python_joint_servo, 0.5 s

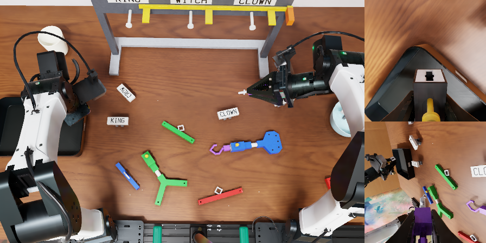R joints -4 104 80 -66 -61 5, 343 -132 191, 7 88 -48, -12 -47 -88, 13. L joints 13 92 64 -45 -5 65, 333 347 110, 27 17 -95, -73 -60 -32, 23. Camera 10 43 892, 34 1 -94, 1 -100 0
right.servo_j([-0.073, 1.808, 1.394, -1.156, -1.073, 0.084])
right.gripper.move(0.013)
left.servo_j([0.223, 1.601, 1.118, -0.792, -0.091, 1.136])
left.gripper.move(0.023)

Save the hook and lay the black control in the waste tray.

right.gripper.move(0.000)
left.servo_j([0.453, 1.837, 1.402, -1.028, 0.079, 1.213])
left.gripper.move(0.007)
